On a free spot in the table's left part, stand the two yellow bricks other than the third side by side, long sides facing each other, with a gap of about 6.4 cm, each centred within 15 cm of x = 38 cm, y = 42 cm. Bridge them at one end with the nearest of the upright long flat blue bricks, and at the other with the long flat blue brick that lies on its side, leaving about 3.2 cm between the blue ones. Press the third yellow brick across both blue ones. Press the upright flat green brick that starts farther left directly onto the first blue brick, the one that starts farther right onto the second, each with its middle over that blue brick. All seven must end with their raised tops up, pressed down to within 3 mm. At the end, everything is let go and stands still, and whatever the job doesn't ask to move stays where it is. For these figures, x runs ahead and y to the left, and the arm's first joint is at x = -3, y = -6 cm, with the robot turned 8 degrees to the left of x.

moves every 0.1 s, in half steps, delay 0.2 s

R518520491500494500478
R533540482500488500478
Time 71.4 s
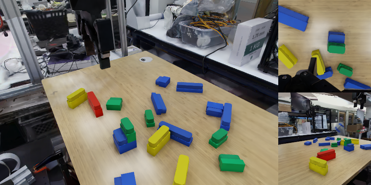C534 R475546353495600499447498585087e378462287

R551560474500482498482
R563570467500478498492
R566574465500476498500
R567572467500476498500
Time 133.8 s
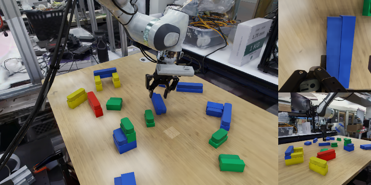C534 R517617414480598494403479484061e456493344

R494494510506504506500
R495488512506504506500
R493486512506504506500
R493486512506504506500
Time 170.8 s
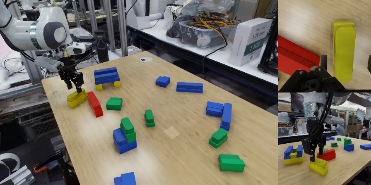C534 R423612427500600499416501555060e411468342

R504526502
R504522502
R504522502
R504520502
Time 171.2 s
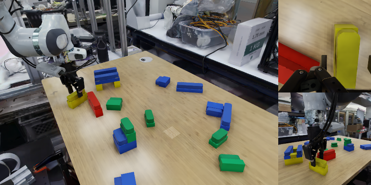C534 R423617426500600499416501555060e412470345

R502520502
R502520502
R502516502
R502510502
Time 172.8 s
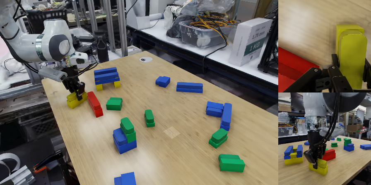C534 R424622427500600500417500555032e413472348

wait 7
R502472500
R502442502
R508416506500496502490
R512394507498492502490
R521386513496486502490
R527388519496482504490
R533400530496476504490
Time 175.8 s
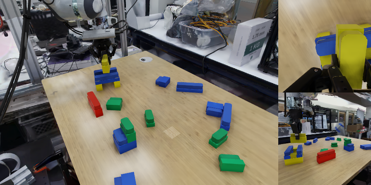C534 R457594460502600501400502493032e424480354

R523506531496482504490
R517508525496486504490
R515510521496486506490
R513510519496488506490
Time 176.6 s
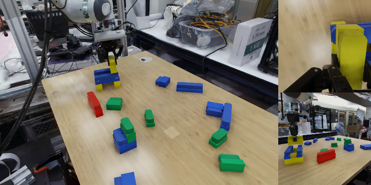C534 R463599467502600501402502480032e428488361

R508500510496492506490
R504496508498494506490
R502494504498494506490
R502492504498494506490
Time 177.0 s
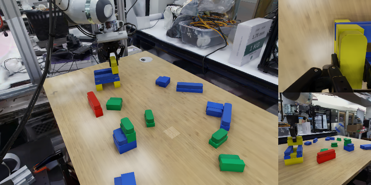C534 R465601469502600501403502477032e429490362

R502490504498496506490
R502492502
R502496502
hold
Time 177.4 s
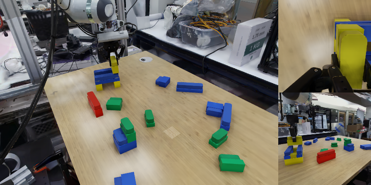C534 R465600469501600500403501476032e430491362

R496502500
R496502500
hold
hold
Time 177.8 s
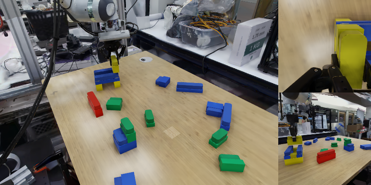C534 R465600469500600500403500475032e431491362

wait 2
R498504500
R496510500
R494516500500498498490
R492520500
R492520500
R494514502
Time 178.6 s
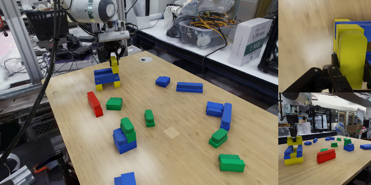C534 R465601469499600499403499475032e431492363

R496510502
R498506504
R500504504
R500504504
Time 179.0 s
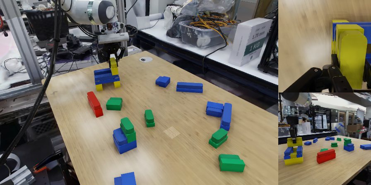C534 R464602469499600499403498475032e431492363

R500504504
R500504504
R502504502
hold
R502502496
R502500496
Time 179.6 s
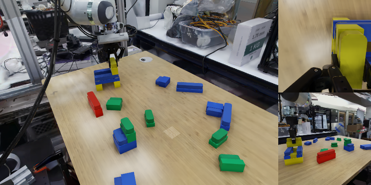C534 R464603470500600500403500474032e430492363

R502498496
R502496498
R500496498
R500496498
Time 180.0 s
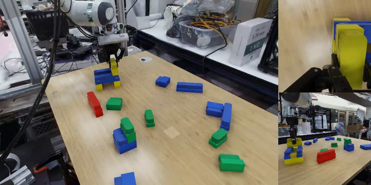C534 R464603470500600500403500474032e430492363

R498496498
R498496498
R500496498
R500496498
R500496498
hold
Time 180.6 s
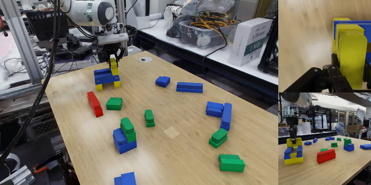C534 R464603470500600500403500474032e430492363

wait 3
R500504498
R502508500
R502516500
R502522502
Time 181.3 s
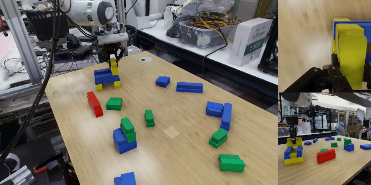C534 R464603469500600500403500474032e430492363

R502530504
R502534506
R500534506
R498538506
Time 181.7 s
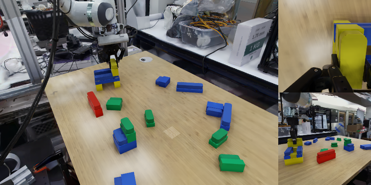C534 R464604469501600500403501475032e430492363

R498544506
R498548504
R500542508
R502524510
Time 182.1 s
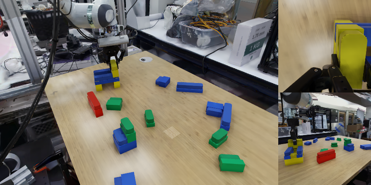C534 R464606468501600500403500474032e430492363

R502512510
R502512510
R502512510
R502512510
R502512510
R502512510
R502512510
R502512510
R502512510
R502508510500500502521
R502506510500500502521
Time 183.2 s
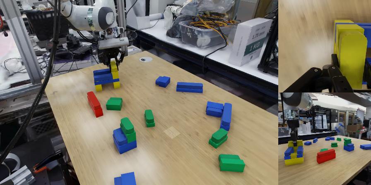C534 R464608468500600499403500474032e431493364

R502504510500500502521
R502498508500500502514
R504464506500500500505
R506434502
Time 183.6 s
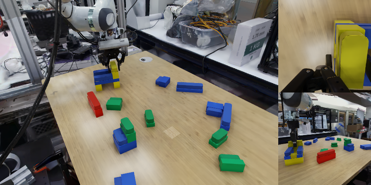C534 R464609468500600499403500475050e431494364

R511414485
R514402463498502502500
R523412437496502502513
R528426415496502504513
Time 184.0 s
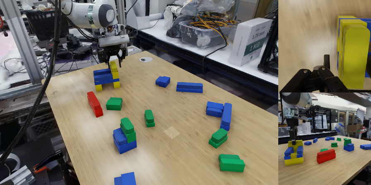C534 R466604470501600501403502475053e431492363

R529450397496502506509
R529468389496500506500
R525482389496500506500
R523490393500500506500
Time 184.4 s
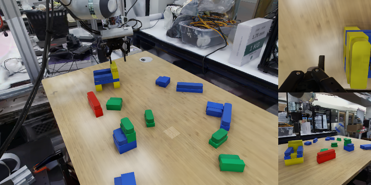C534 R472595462503600500403503477066e431486357

R521498399502500506500
R519502401502500506500
R520504403502500506500
R520506405504500506500
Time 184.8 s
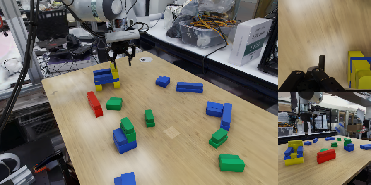C534 R479596449503600498402502479065e432480351

R522508407504502506500
R522508407504502506500
R522508407504502506500
R522508409504500506500
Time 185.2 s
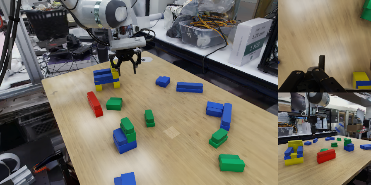C534 R485600436502600498402502481065e433477346

R522508411504500506500
R522506413504500504500
R522506413504500504500
R522508415506500504500
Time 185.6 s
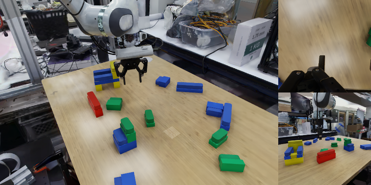C534 R491604424502600497402501482065e434475342

R522508415506502504500
R522508415506502504500
R524510415504502504500
R524510417504500504500
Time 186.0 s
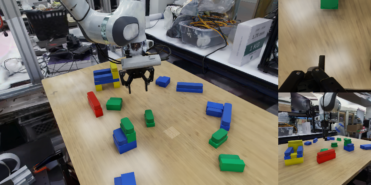C534 R497608412501600498401501484065e436474339

R511502441504500504500
R510500448506500504500
R506500456506500504500
R508500456506500504500
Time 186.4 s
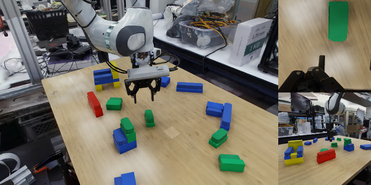C534 R502612401501600497401501486065e438473336

R502496464
R503496470
R501496474
R499498478
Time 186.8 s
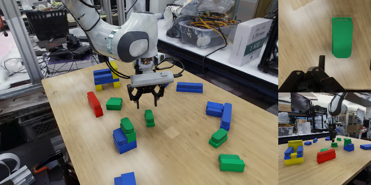C534 R505614395501600498401500487065e439473335

R499498478
R499498480
R501500482
R501500482
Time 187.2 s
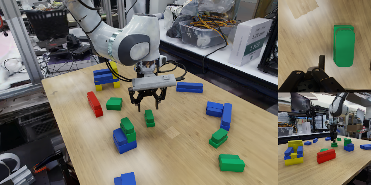C534 R506615392501600498401500487065e439473334

R501500484
R498500490
R496498494
R496496498
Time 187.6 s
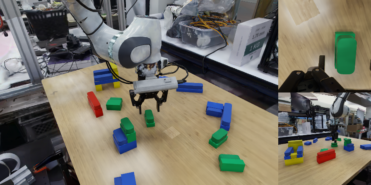C534 R507616390501600498401500486065e440473333

R496496500
R496496500
R496496498
R496496498
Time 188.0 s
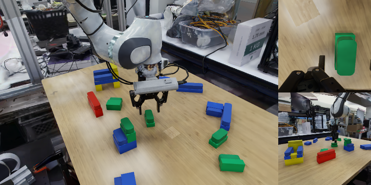C534 R507616389500600498401500486065e440473333

R494494500
R494494502
R496494502
R496494500
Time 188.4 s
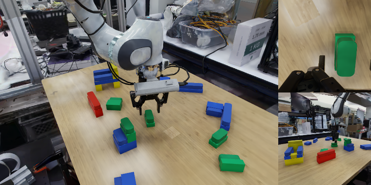C534 R507617389499600500401499486065e440473333

R498494498
R500496498
hold
hold
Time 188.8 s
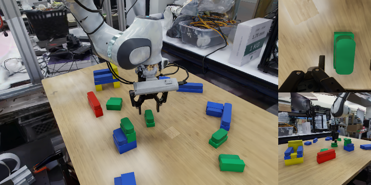C534 R506616389499600500401499486065e440473332

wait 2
R500520500
R500534500
R502544502
R504540504
R506542506
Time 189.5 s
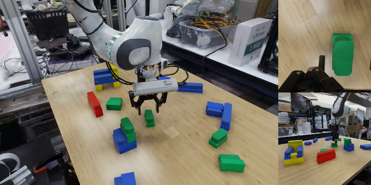C534 R506617389499600500401499486065e440473332

R508538506
R510536508
R510534508
R510534508
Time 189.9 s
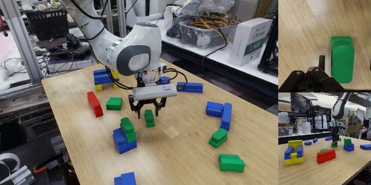C534 R505621388499600500401499486065e442475334

R512534507
R512534507
R512528509
R514522509
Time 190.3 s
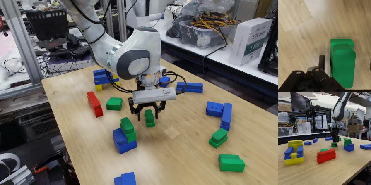C534 R505624388499600500401499486065e443476335

R514516509
R514514509
R514512509500500498460
R514512509500500498460
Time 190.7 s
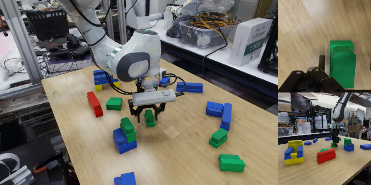C534 R505625388499600500401499486065e444477335

R514512509498500498460
R510510506498500498460
R508508504498500498460
R504504500498500498468
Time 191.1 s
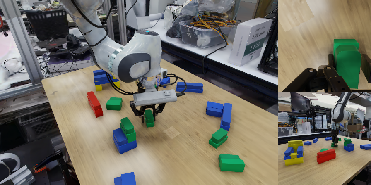C534 R506626389499600500401499486037e445478336

R502504498498500498468
R500504498498500498468
R500504498
R500504498
